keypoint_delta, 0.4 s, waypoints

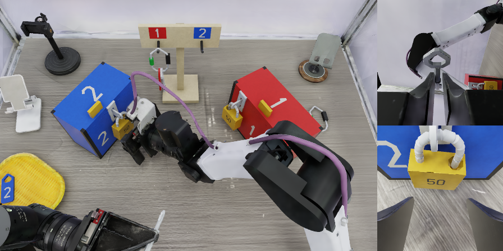R -129 677 340, -79 36 50, 54 0 84, 74. L -52 442 51, 94 -12 -33, 11 99 -4, 10. Camera 720, 2 88 48, 100 -2 0

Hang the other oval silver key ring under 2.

R546463477528503543483504466 L500500500499490500501510500
